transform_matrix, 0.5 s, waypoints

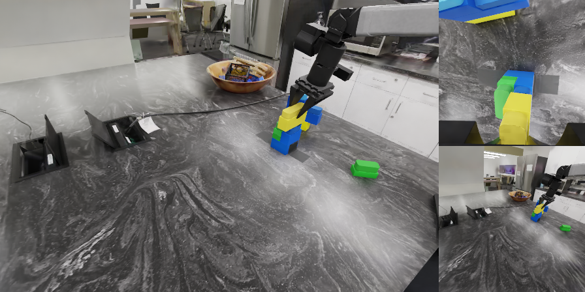R 430 -70 150, 21 -7 -98, -93 30 -22, 30. Camera 288 568 460, 43 -69 -58, -84 -54 2
matrix: -0.310 -0.928 0.208 0.430 -0.951 0.302 -0.071 -0.070 0.003 -0.220 -0.976 0.150; gripper: 0.030

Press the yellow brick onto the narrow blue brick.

matrix: -0.309 -0.939 0.149 0.430 -0.951 0.305 -0.054 -0.069 0.005 -0.158 -0.987 0.123; gripper: 0.013
